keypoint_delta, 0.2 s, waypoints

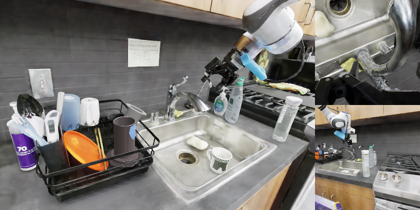R 226 170 683, -53 83 15, -81 -45 -39, 89. Camera 408, 3 37 93, 100 -8 0

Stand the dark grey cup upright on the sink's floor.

R438466429542509482515523509
